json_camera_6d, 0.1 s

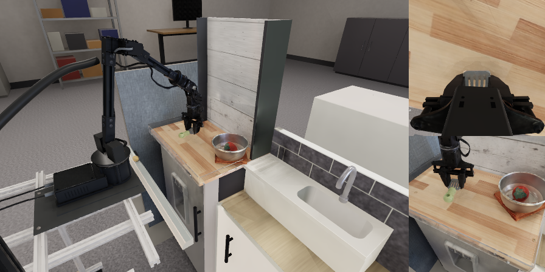R -46 -26 840, -1 88 48, 78 31 -54, 32. Camera 434, -1 -87 -49
{"arm": {"position": [-0.046, -0.026, 0.840], "rotation": [0.626, -0.370, 0.686, 0.779, 0.311, -0.544], "gripper": 0.032}}

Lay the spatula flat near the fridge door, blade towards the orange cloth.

{"arm": {"position": [-0.075, -0.027, 0.852], "rotation": [0.719, -0.340, 0.606, 0.695, 0.358, -0.623], "gripper": 0.000}}
